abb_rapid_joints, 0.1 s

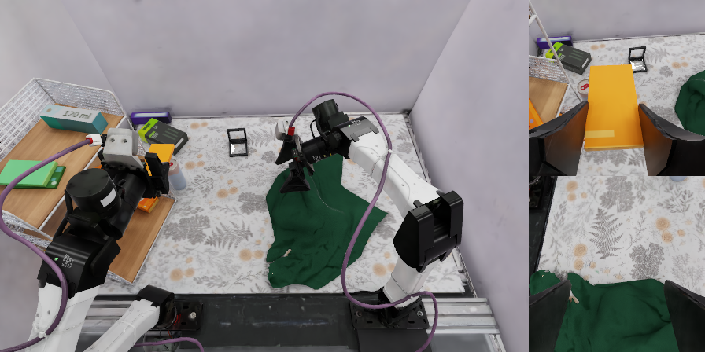R joints 24 103 96 -54 -59 -50, 311 -19 247, -12 88 -45, 99 9 -9, 92. L joints -18 44 70 -37 -12 -2, 248 260 394, 98 -9 -18, -10 -100 0, 53. Camera -121 7 903, 55 2 -84, 0 -100 -3
T_ROB_R: MoveAbsJ [24.2,103.0,96.5,-53.7,-59.3,-49.9], vmax, fine, tool0;
T_ROB_R: g_MoveTo 91.8;
T_ROB_L: MoveAbsJ [-17.6,43.8,70.2,-37.1,-11.5,-2.3], vmax, fine, tool0;
T_ROB_L: g_MoveTo 53.2;

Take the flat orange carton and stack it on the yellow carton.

T_ROB_R: MoveAbsJ [29.0,106.9,108.6,-61.9,-64.3,-56.5], vmax, fine, tool0;
T_ROB_L: MoveAbsJ [-12.7,41.6,65.3,-28.4,5.6,0.1], vmax, fine, tool0;
T_ROB_L: g_MoveTo 12.7;
